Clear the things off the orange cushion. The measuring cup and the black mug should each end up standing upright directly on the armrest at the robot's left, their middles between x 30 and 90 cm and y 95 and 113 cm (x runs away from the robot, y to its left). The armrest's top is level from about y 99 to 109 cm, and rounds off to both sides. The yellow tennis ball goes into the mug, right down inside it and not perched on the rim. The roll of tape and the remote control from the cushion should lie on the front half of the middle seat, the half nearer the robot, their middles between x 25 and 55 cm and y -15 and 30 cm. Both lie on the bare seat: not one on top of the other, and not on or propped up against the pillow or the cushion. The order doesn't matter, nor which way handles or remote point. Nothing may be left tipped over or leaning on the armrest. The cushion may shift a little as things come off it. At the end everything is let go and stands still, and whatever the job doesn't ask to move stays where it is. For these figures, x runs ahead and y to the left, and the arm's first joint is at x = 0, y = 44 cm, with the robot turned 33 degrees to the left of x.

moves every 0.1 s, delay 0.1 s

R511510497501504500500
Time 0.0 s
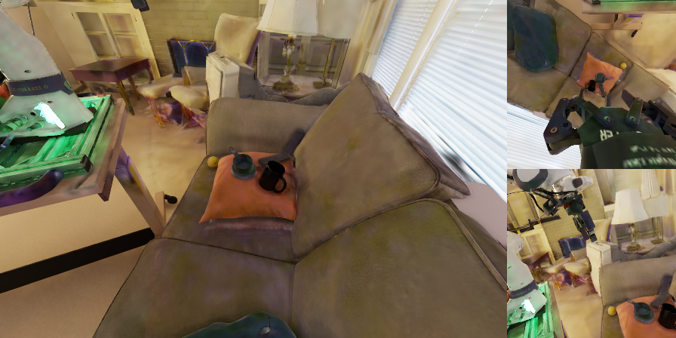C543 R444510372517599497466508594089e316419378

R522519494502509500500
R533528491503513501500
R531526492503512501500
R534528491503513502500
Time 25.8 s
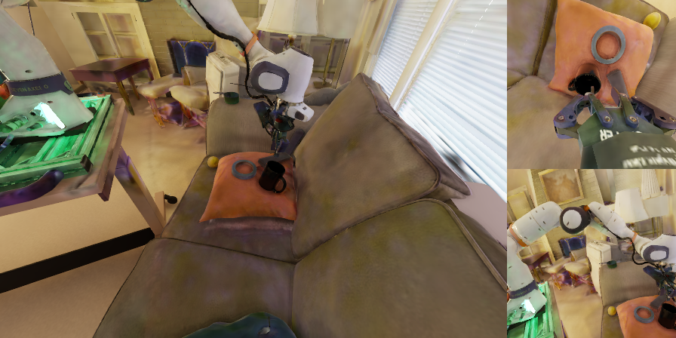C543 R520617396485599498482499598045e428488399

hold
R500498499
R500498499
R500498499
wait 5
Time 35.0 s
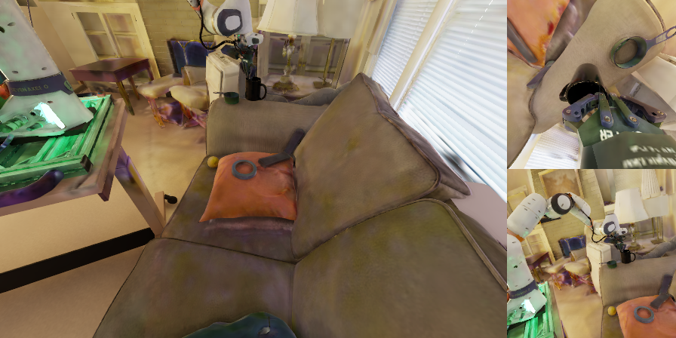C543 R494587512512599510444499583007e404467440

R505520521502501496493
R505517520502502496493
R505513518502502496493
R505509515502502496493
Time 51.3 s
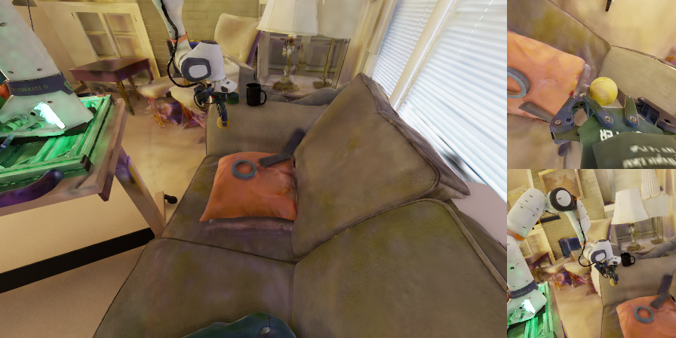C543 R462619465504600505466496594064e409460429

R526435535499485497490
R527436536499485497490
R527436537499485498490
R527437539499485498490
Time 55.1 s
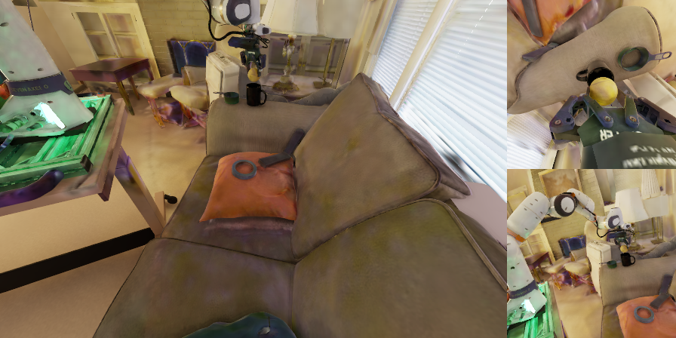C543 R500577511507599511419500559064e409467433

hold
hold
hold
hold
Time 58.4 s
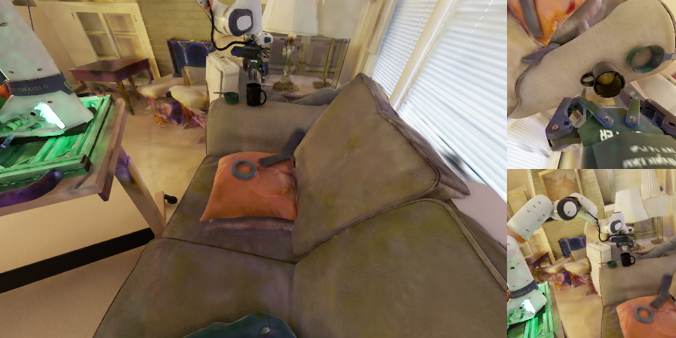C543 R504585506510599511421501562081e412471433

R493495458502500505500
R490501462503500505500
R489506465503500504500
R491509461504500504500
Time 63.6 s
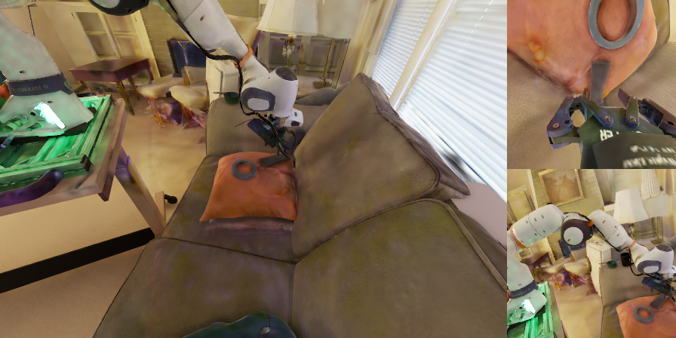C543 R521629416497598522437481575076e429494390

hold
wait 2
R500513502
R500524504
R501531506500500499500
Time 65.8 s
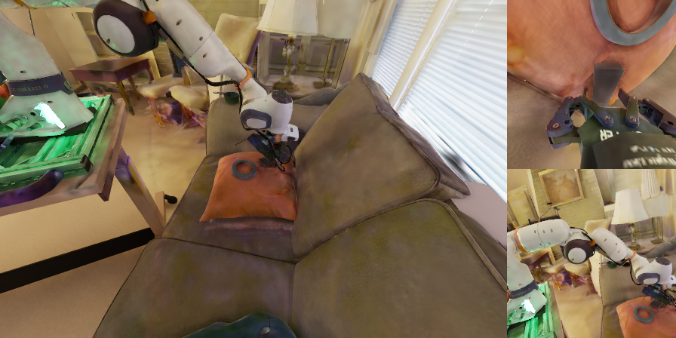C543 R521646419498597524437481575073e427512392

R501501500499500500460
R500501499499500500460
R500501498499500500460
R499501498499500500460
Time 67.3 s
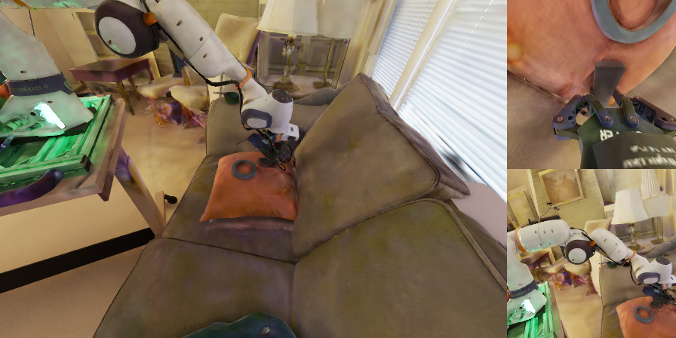C543 R521646419498597523436481574051e427512392

R495456490499500499490
R489451478499501498490
R481451469
R473456462501500499490
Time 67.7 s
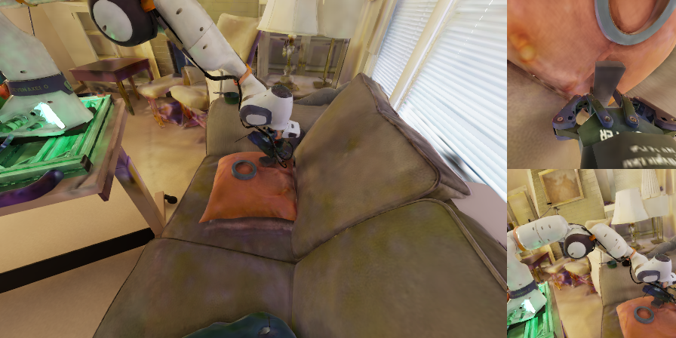C543 R522639414501598521437485576051e428504390

R473467470
R471472472502498498490
R471474474503498497490
R470474473503497497490
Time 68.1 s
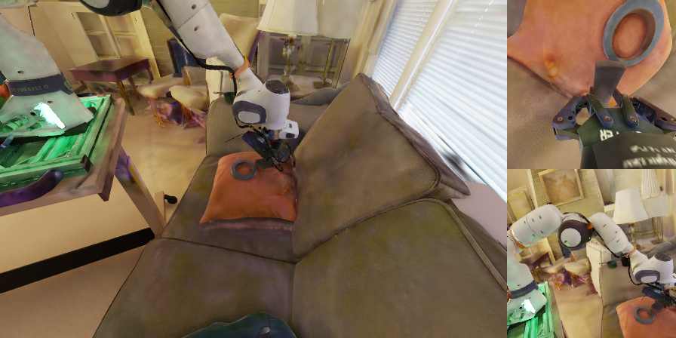C543 R516635401503598519437487577051e429492383

R475475481504497497490
R476474480504497497490
R477473478504498496490
R476473475503498496490
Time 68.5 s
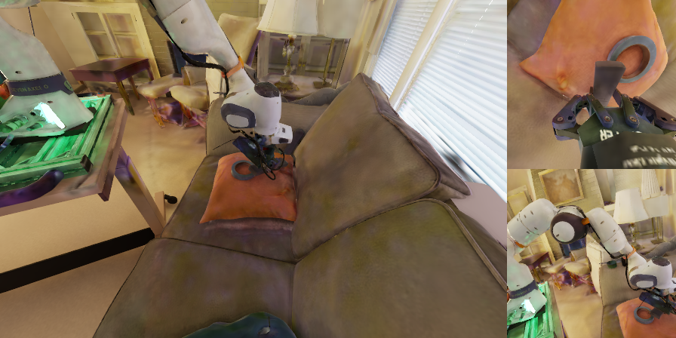C543 R510633390504598519437487577051e427485376

R480475482503498497490
R479476481503497496490
R479476479503497496490
R477476475503497495490
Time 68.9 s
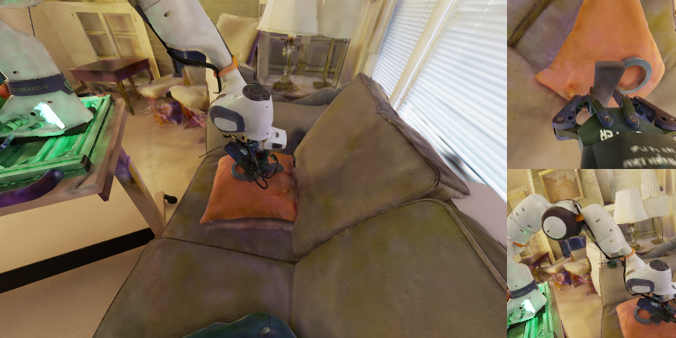C543 R504631380506598519437489577051e425480369

R481477481503497496490
R481478480503497496490
R481480478503497495490
R480481475503497494490
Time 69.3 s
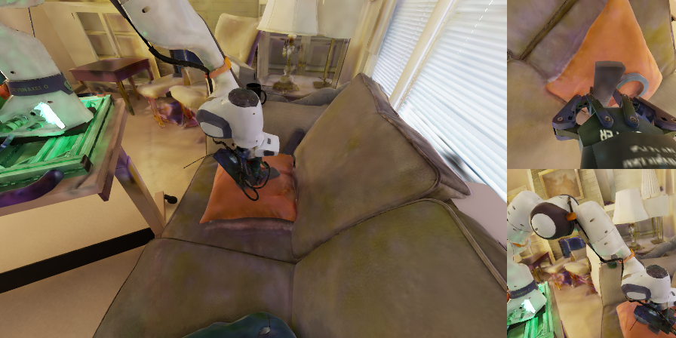C543 R498630369507598520437489577051e423477362

R483481482503497495490
R483483480502497495490
R483484478502497495490
R482485474502497494490
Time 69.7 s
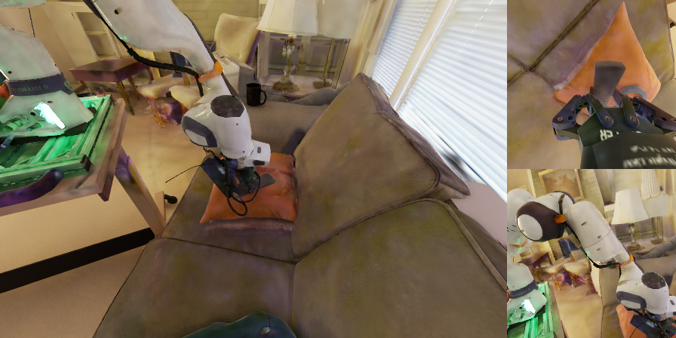C543 R492630359509597520437490577051e419475354

R486485481502497495490
R485487479502497495490
R486489478501497494490
R485491475501497494490
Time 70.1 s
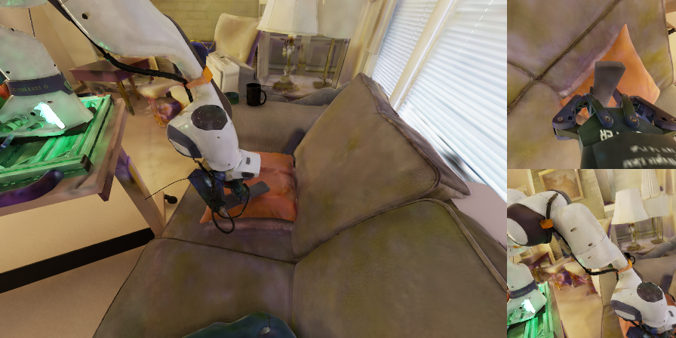C543 R486631349511597520437491577051e415475347

R489491482501497494490
R489495481502497494490
R489499479502497493490
R488503475502497493490
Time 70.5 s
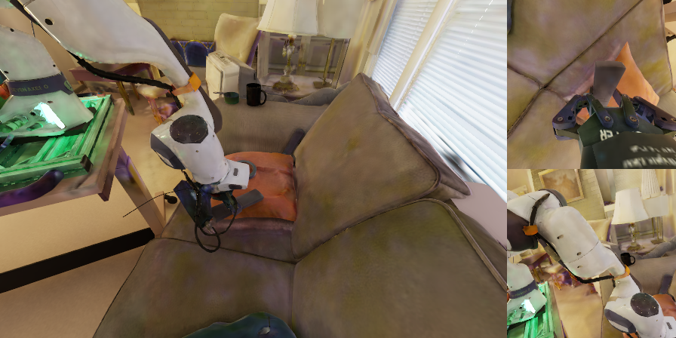C543 R479633339512597520437492577051e411476340

R493502482502497493490
R494504480501497493490
R495506479501497492490
R495509475501498492490
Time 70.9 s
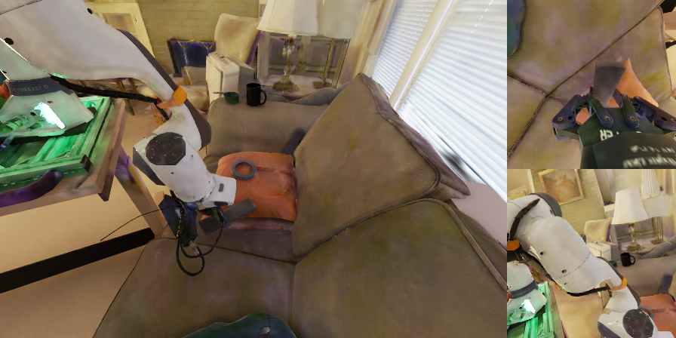C543 R472637330514597520436493577051e406479333

R500506480501498493490
R500508477501498492490
R501510475501498492490
R499512471501498491490
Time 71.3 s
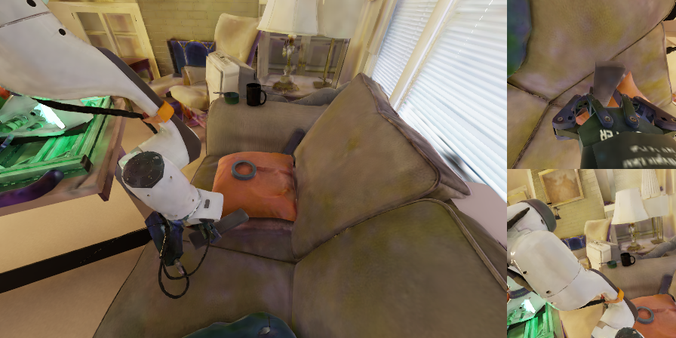C543 R466641322516597521436494577051e401483327

R503509476501498492490
R502511475501498492490
R502512473500498492490
R500514470500498492490
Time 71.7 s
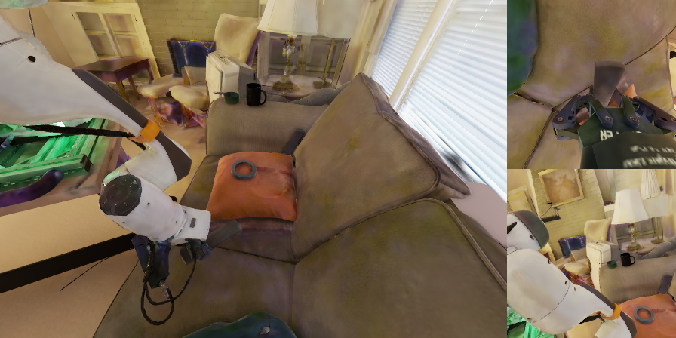C543 R461646314518596521436496576051e396488323

R504510476501498492490
R503512475501499492490
R502514473501498492490
R500516470501498492490
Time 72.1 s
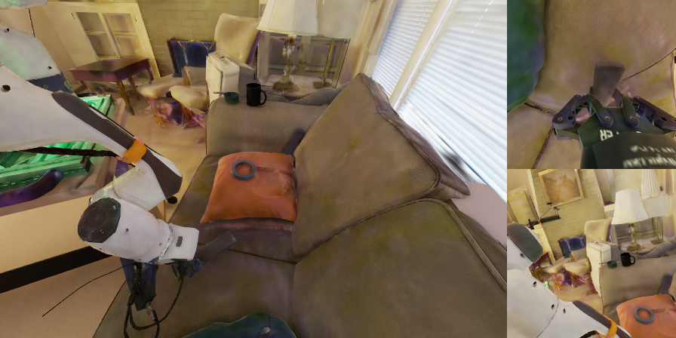C543 R455653305521596520436498577051e389495318

R503512476502498493490
R506515480502499493490
R511516485501498493490
R513516488501498493490
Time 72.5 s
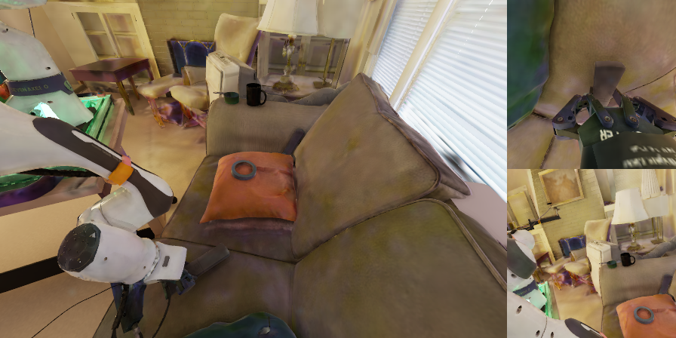C543 R451659299523595520436499577051e385502316

R514515490501498494490
R514511491501499494490
R515507491501499494490
R515504491501499494490
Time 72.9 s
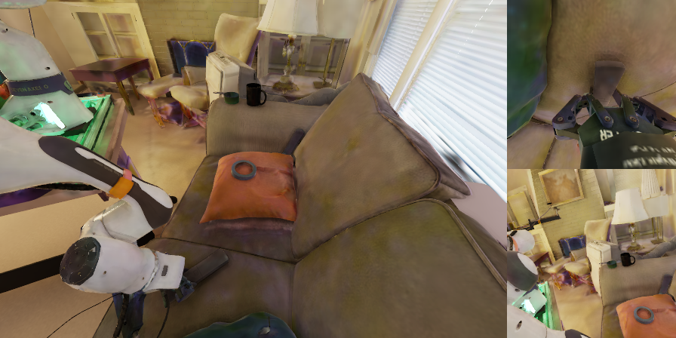C543 R450666297524595520436500576051e383509316

R515502493501498495490
R516501494501498495490
R516502495501499495490
R515501496501499495490
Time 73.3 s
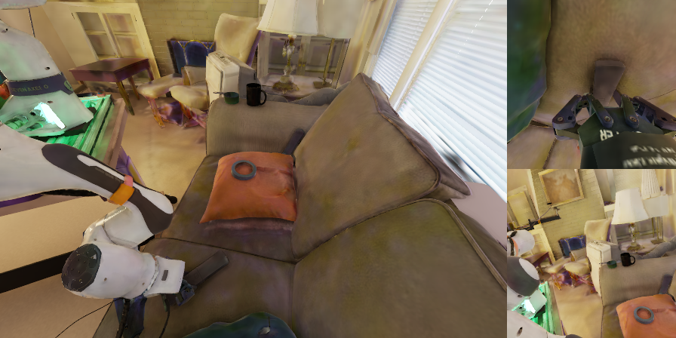C543 R450669296524595520435500576051e382512317

R515501497501499495490e501508503
R515499497501499495490e501506502
R515498497501499496490
R515498497500499496490
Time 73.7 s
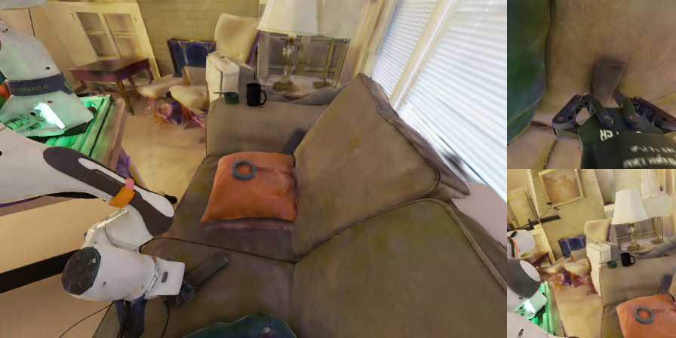C543 R450670296525594521435501576051e382513317

R515498497500499496490
R514498497500499496490
R514498497500499496490
R513498498500500497490
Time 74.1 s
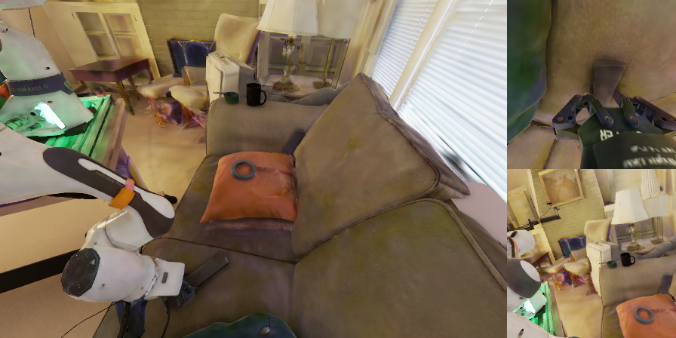C543 R451670295526594521435502576051e382514317

R510498499
R506498500
R503498501
hold
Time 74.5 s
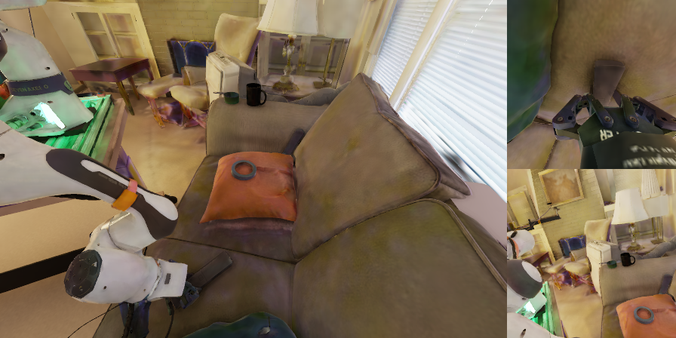C543 R454669295528594521435503576051e383515318

R499499501
R499499501
R499499501
R499499501
R499499501
R499499501
R499499501
R499499501
R499499501
R499499501
R499499501
R499499501
R499499501
R499499501
R499499501501500500522
R499499501501500500522
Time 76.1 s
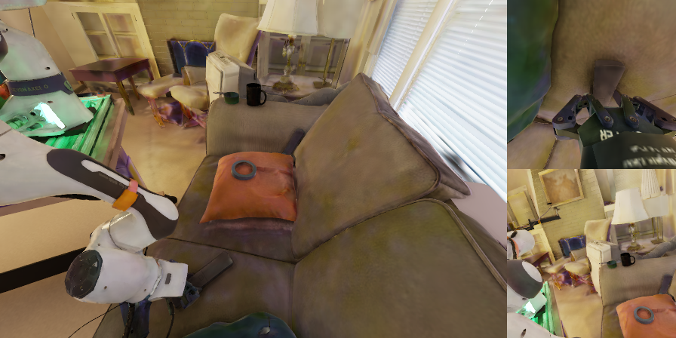C543 R454669295528594521435503576051e383515318

R499499500500500500522
R499498499500500500515
R499498498500500500506
R499498498
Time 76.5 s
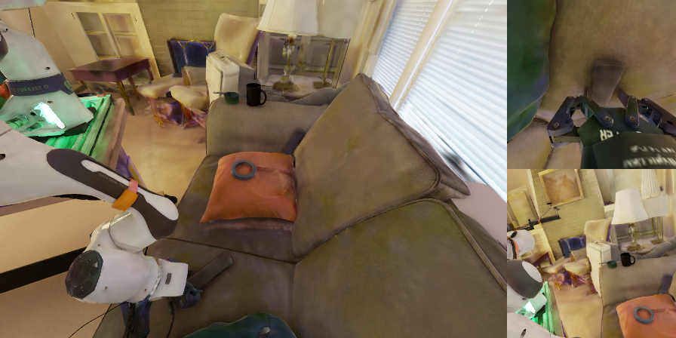C543 R454670295528594522434502576073e383515318

R499498499
R499498499
hold
hold
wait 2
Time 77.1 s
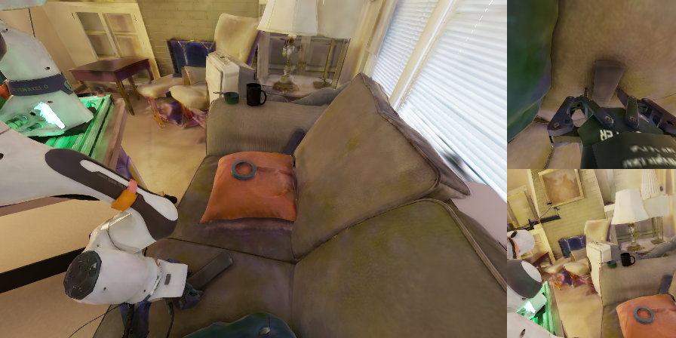C543 R454669295528594521435502576073e383515318

R503478506499500502500
R506456511498499503500
R514452520497499505500
R520456528496500506500
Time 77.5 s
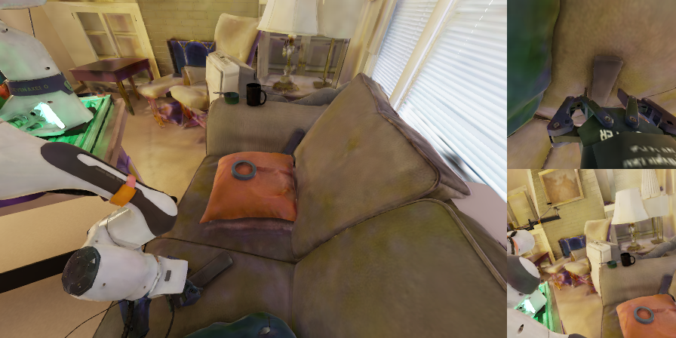C543 R456662297527594522433502575073e385508318

R522466536495500507500
R515480529494501506500
R514486528494501506500
R514488527494501506500
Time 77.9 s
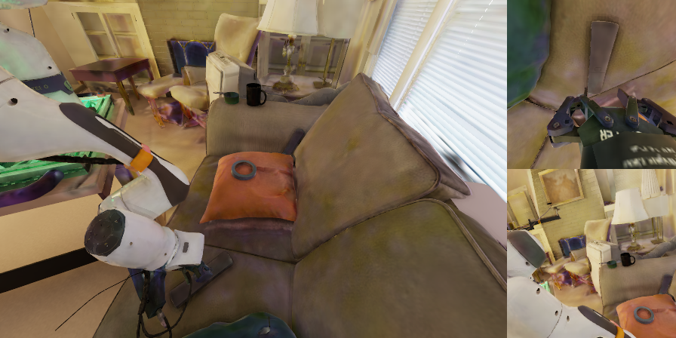C543 R463653308523595521432500573073e393497321

R517486529493501506500
R516488521494502505500
R518486523493502505490
R520485525493501505490
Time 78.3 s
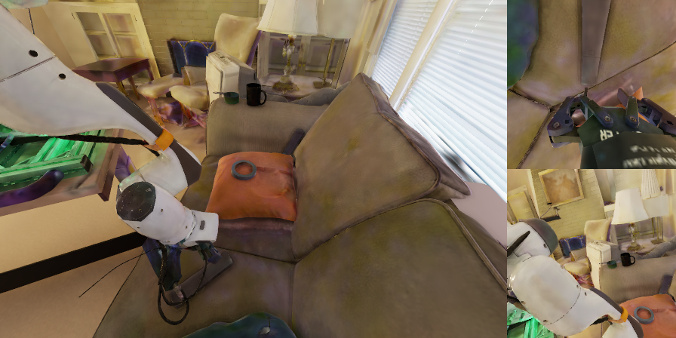C543 R467650318518597519432498573070e402492328

R522484529493501505492
R519487523494501503500
R520486525494501503493
R519486526494501503494
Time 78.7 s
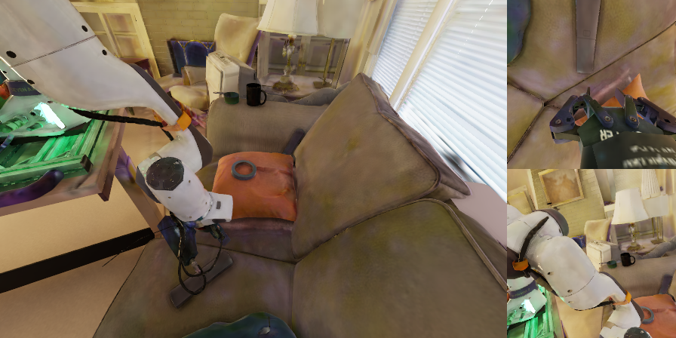C543 R472647326513598517431497573062e409487335

R521485530493501504495
R518487524494501503500
R520486528494501504493
R520484530494501504493
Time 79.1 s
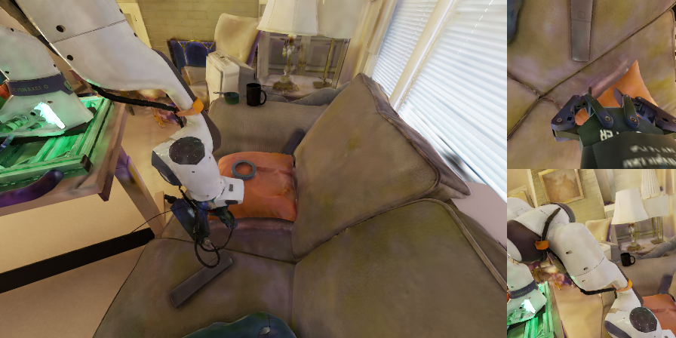C543 R478643336510599514431497573055e416483346

R520483534494501505495
R517486528495501504500
R518485530495501504500
R518485531495501504500
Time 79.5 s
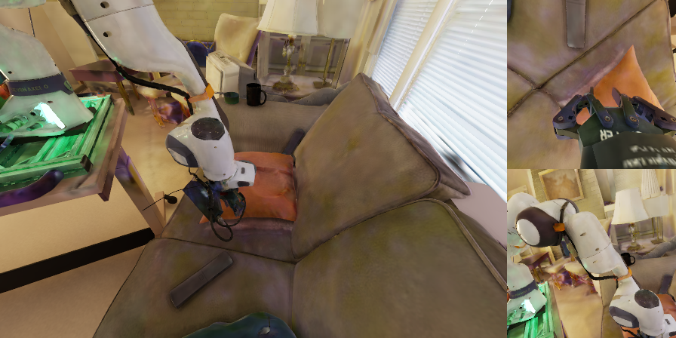C543 R483639346506599510431497572049e421479356

R519484535495500504500
R517486529496500503500
R517485532496500503500
R518485533496501504500
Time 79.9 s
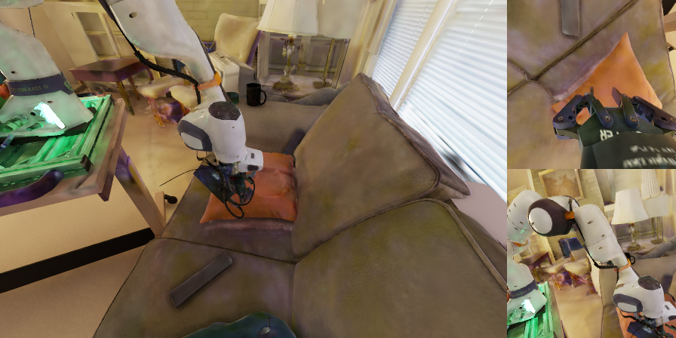C543 R487635357502600508431496572049e424476366

R519484537495501504500
R518487530495501503500
R521487533495500503500
R522487535496500503500
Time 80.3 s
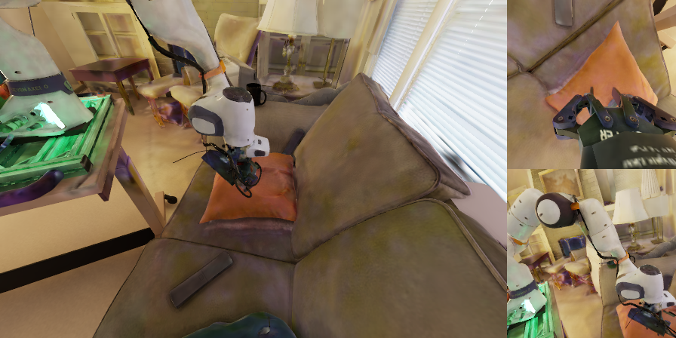C543 R489631367497600505431494572049e425473376

R523487537496500503500
R522489532496500502500
R521490529496500502500
R519492525496501502500
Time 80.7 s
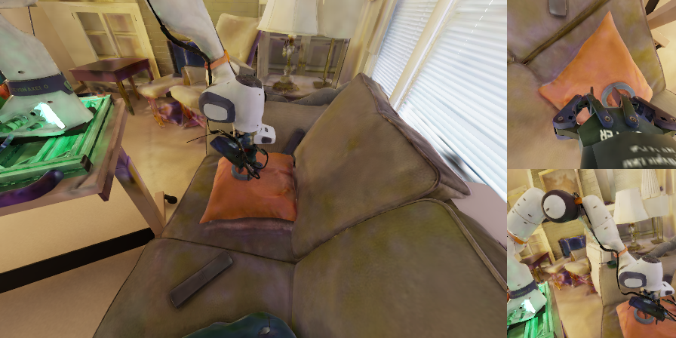C543 R492627377493600504430493571049e426471384

R518493522496501502500
R517495519496500501500
R516496517496500500500
R515497514496500500500
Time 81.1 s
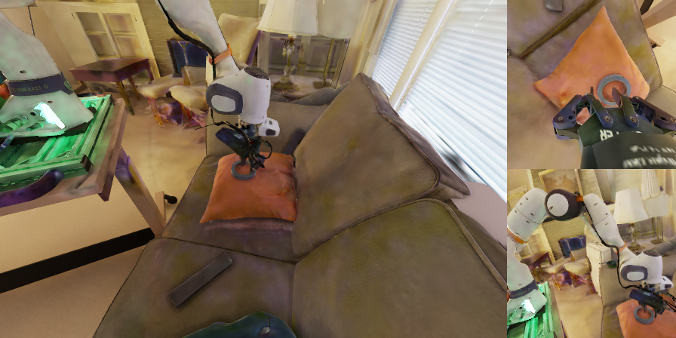C543 R494625383491600502431492572049e426471388

R514497512496500500500
R515497511497500500500
R515497511497500500500
R515497511497500500500
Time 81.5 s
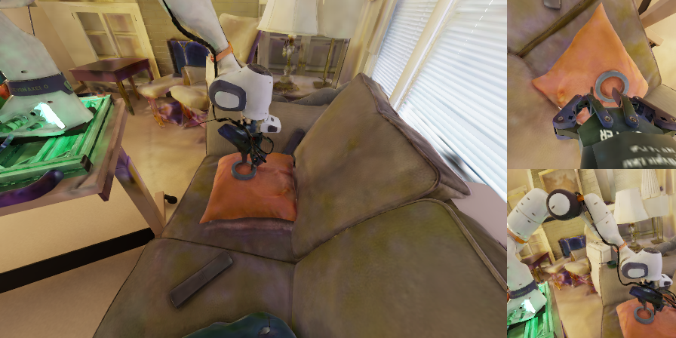C543 R495625386490599502431492572049e426471391

R514498509497499500500
R513499507497499499500
R512500505497499499500
R511501503497500499500
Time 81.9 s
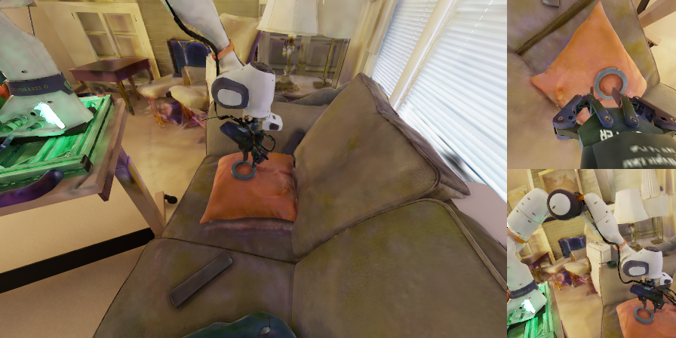C543 R496624387489599502431491572049e425471391

R511501503497500499500
R511501503497500499500
R510501503497499499500
R507503502
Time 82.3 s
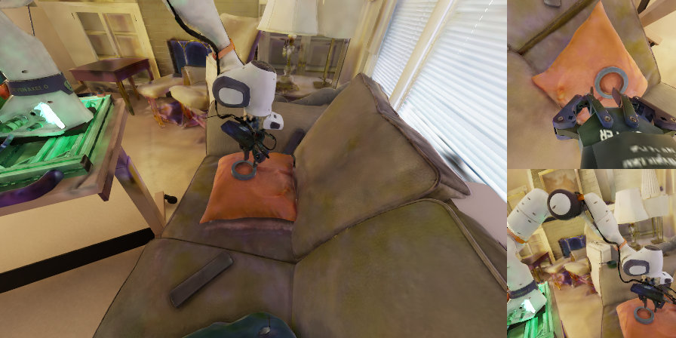C543 R497623388490599501431492572049e425471392

R504505500
R502505499
R501505498
R501503498
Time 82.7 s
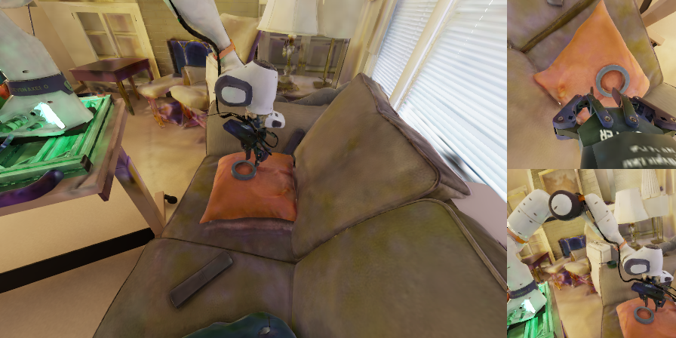C543 R498624388490599499431494572049e426472394

hold
hold
hold
hold
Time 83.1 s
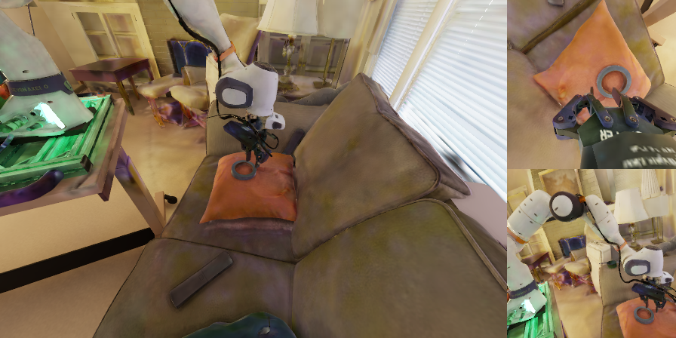C543 R498624388490599498431494572049e426473393

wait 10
R498513501
R497524501
R497531500
R500535499
R504534499
R507530499
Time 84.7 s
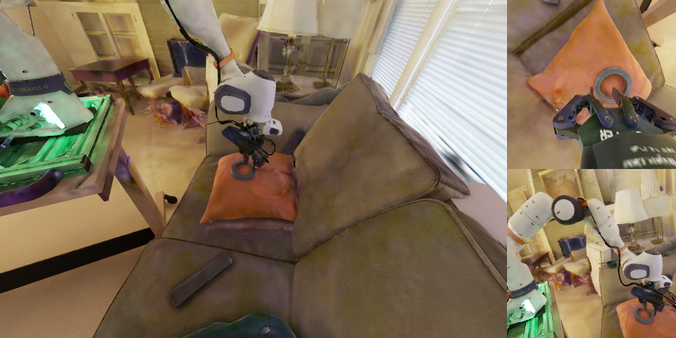C543 R495631388488599499431492572049e427477393

R508525500
R509521500
R508518500
R508516500
